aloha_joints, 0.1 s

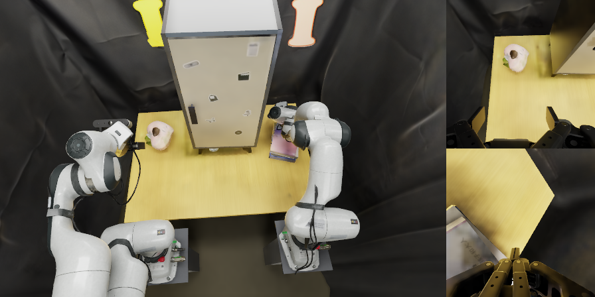R joints -7 57 1 -91 -80 153 26, 724 -463 103, 37 -49 -79, 51 -61 61, 1. L joints 2 -64 7 -160 4 123 7, 347 378 572, 47 0 -88, -3 -100 -1, 90. Camera -134 17 1418, 46 -2 -89, -7 -100 -2
[0.042, -1.114, 0.116, -2.790, 0.063, 2.155, 0.126, 1.00, -0.127, 0.992, 0.012, -1.580, -1.395, 2.668, 0.450, 0.01]

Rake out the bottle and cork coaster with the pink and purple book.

[0.042, -1.114, 0.116, -2.790, 0.063, 2.155, 0.126, 1.00, -0.117, 1.033, 0.001, -1.545, -1.418, 2.689, 0.487, 0.00]
